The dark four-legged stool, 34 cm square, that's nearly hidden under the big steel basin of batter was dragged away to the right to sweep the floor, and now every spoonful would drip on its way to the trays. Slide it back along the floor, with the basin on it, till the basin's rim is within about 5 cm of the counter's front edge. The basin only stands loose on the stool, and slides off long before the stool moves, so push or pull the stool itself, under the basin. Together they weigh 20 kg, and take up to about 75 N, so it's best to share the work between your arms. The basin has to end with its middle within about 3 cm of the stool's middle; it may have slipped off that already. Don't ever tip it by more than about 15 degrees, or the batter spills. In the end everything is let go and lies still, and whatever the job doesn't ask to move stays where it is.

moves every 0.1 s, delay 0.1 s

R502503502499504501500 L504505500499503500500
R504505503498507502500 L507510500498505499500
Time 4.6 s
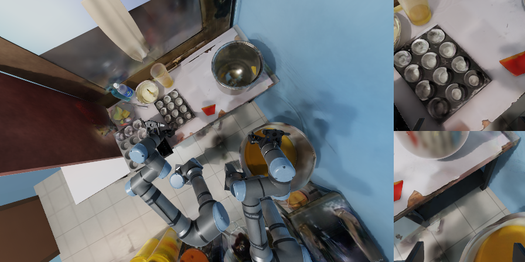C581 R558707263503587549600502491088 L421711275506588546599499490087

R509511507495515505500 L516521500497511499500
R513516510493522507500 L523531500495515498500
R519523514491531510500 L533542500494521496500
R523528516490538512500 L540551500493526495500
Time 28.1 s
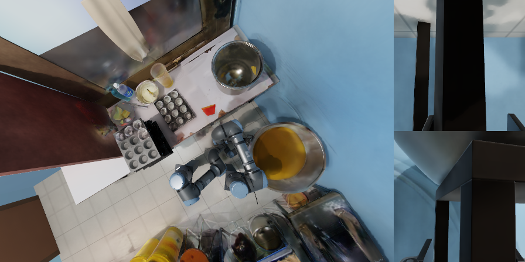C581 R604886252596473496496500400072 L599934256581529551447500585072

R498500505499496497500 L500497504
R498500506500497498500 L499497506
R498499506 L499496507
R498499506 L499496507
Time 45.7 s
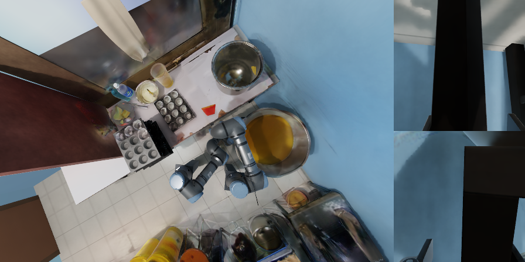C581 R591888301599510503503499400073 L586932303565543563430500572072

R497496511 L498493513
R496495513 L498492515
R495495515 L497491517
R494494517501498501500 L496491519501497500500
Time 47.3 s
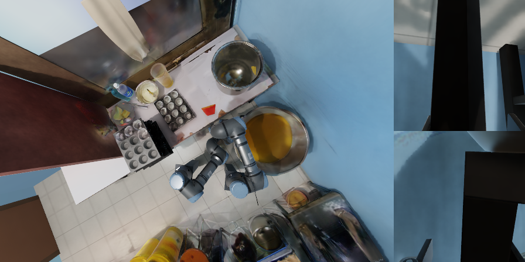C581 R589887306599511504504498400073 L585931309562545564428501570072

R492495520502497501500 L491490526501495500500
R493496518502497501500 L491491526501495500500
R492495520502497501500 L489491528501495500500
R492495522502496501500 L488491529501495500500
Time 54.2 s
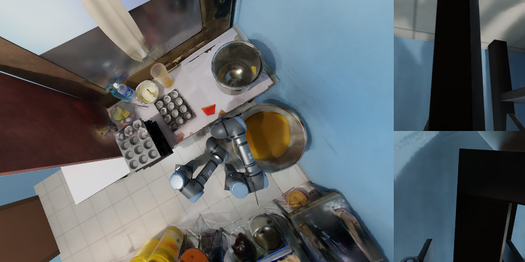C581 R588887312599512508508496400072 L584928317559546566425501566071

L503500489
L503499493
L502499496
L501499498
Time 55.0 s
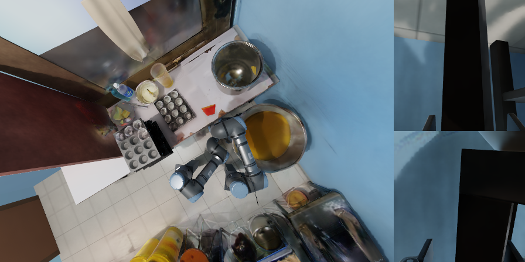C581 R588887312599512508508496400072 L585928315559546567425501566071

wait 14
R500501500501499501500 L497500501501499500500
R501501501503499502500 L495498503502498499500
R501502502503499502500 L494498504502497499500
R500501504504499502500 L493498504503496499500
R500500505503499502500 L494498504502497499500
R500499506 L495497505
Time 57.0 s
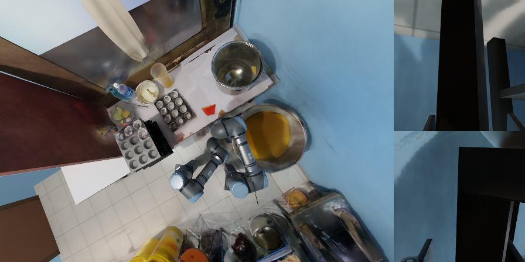C581 R588888313599514509509499400072 L584927316558544569423500564071

R499498506 L497497505
R499497506 L497497505
R499497507 L498497506
R499496508 L499496507
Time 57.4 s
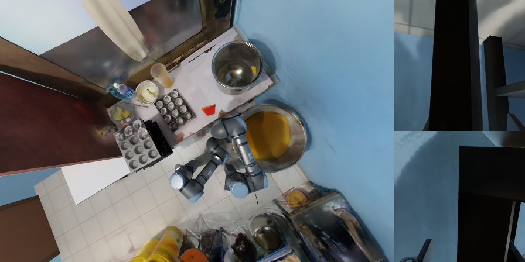C581 R588888313599514509509499400073 L583927317557544569423500564071

R498495509 L498495509
R498494510 L498494511
R498493512 L498493514
R497493513 L497492516
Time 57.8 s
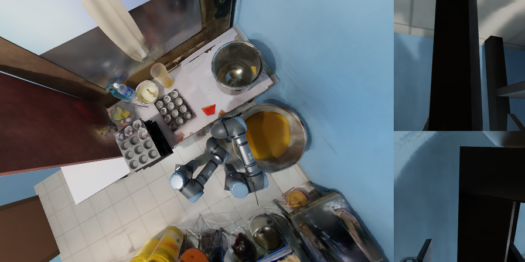C581 R588888313599514509509499400073 L584927317558544569423500564072

R497492515501498499500 L497491519501498500500
R496491518501498499500 L497489521501497500500
R496490520501497498500 L496488523501497499500
R495489522502497498500 L496487526501496499500
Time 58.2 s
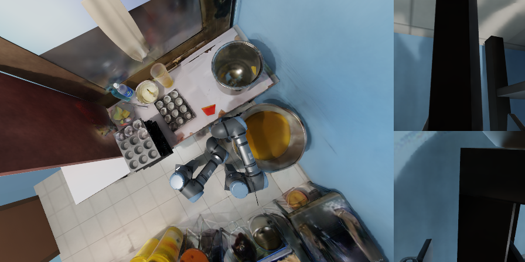C581 R588888314599514508509498400073 L584926318558545568424500565072

R495490520502497499500 L496487525502497499500
R495491519502497499500 L496488524502497499500
R495491521502497499500 L495488525501497499500
R495491522502497499500 L495489526501497499500
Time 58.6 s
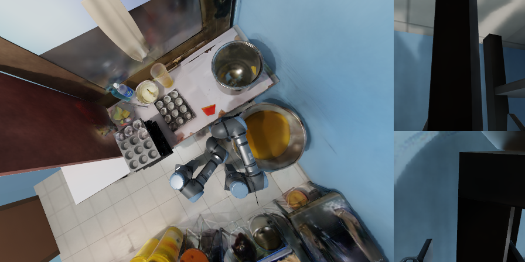C581 R588887315599513509510498400073 L584925320558544569423500564072

R495491524502496499500 L493490526501497500500
R494490525502496499500 L493490527
R494491524502496499500 L493489527
R494492523502496499500 L493490526
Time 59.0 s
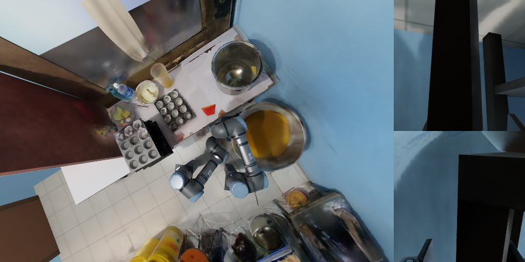C581 R588887317599513510510498401073 L584925321558544569423501564072

R494491524502496499500 L493490528
R494492521502496499500 L493491526
R495494516 L494493520
R496495513 L494494518501499500500
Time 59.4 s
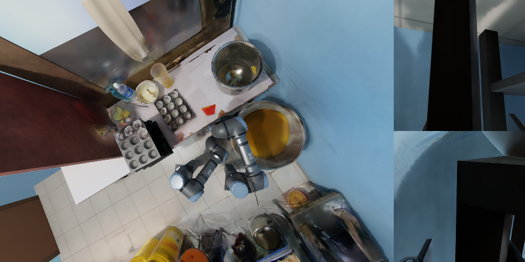C581 R588886320598512512512499401073 L584924325557544569423500564072

R496495513 L494494518
R496495513 L494494518
R496495514 L494494520
R496495514 L494493520
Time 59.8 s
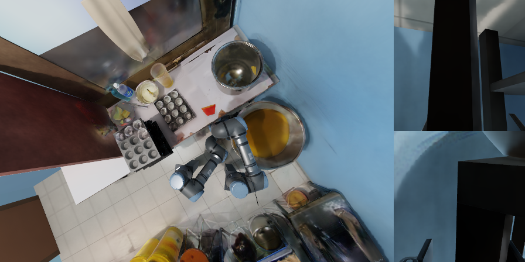C581 R588885321598512513513499401073 L584924326558545569423500564072

R496495513 L494493518
R500500500500500500500 L500500500500500500500
hold
R501501494 L499500494
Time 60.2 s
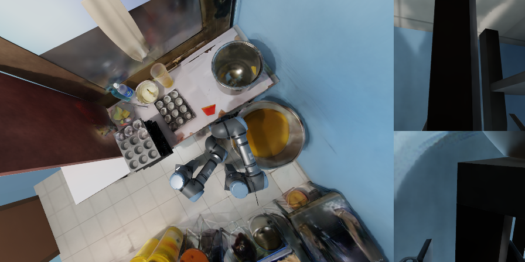C581 R588885322598512513513498401073 L584924326558545568424500565072

R499499490 L498500489
R499499489 L499500489
R498499491 L499500490
R498499494 L501499493
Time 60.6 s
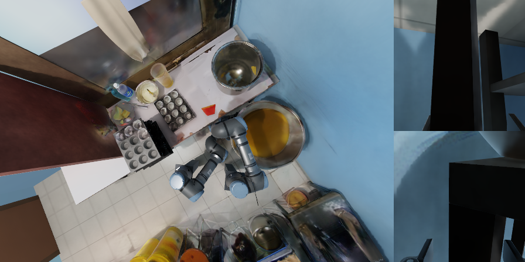C581 R588885320598512513513499401072 L584924325558545568424500564071

R498499497 L501499497
R499499499 L501499498
hold
hold
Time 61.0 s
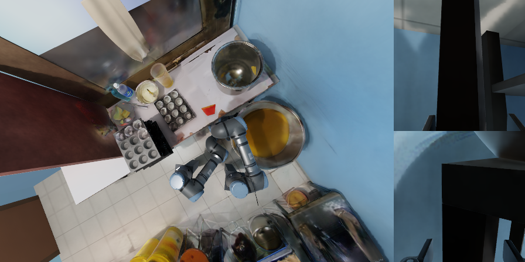C581 R587885319598512513513499401072 L584924324558544569423500564071

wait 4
R500500500500500500516 L499500501500500500516
R500500500500500500516 L499500501500500500516
R500500500500500500516 L499500500500500500516
R500500500500500500516 L500500500500500500516
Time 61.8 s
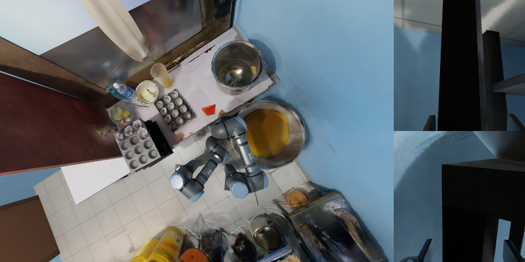C581 R587885319598512513513499401082 L584924324558544569423500564080

R500500500500500500506 L500500500500500500507
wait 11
R497503498 L502501497
R495505495 L504501494
R488510492500499499500 L500504487502501498500
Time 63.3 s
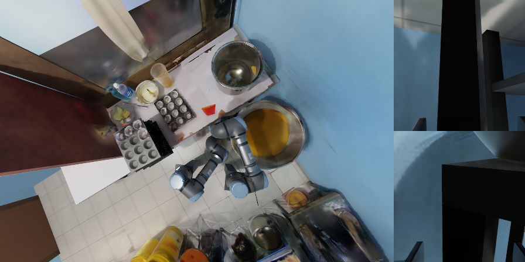C581 R587885319598512513513499401088 L584924323558544569424500564087

R482516488500498498500 L495507481503502497500
R474522485500497497500 L485511475505503495500
R468527483500496496500 L478513470507504494500
R466528482500496496500 L475514470507505494500
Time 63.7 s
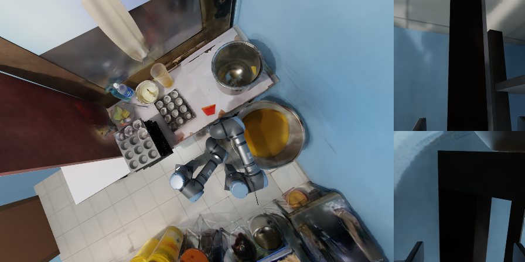C581 R582889316598511515515499401088 L583925319560541569425501566087

R467528482500496496500 L474514472508505494500
R472523485500497496500 L477512476506504495500
R478519487500497497500 L481509480505503496500
R485513491500498498500 L487506487503502497500
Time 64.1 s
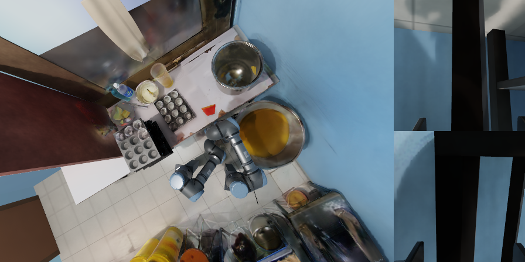C581 R574895313598508518518499402088 L577928313565534568427500569087

R491509494 L491504492502501498500
R496506496 L495503495
R499504497 L497502497
R500502498 L498501498
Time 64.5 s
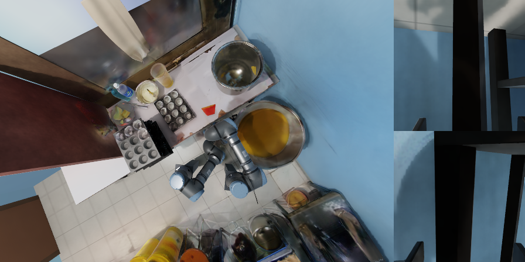C581 R572896312598507519519499402088 L575929311566532568428500569087

R500502498
R500501499
R501501499
hold
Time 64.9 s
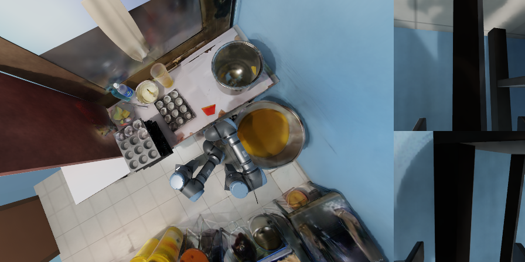C581 R572897311598507519519499402088 L575929311566531568428500569087

hold
hold
hold
hold
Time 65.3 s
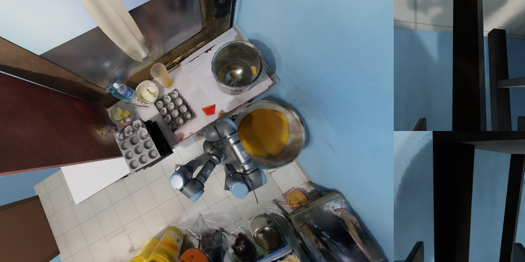C581 R572897311598507519519499402088 L575929310566532568428500569087

hold
hold
hold
hold
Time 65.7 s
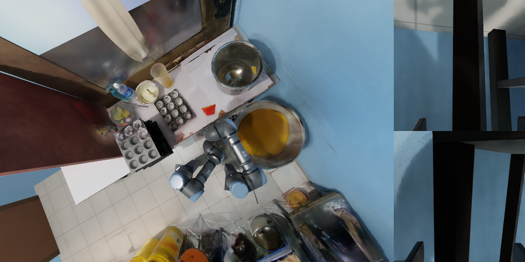C581 R572897311598507519519499402088 L575930310566532568428500569087

hold
hold
hold
hold
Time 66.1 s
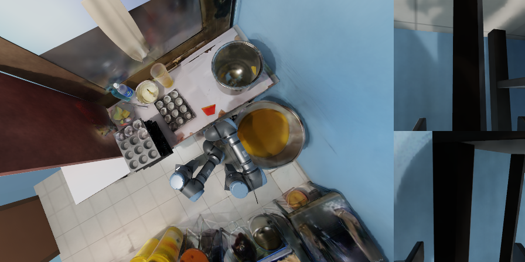C581 R572897311598507519519499402088 L575930310566532568428500569087

done
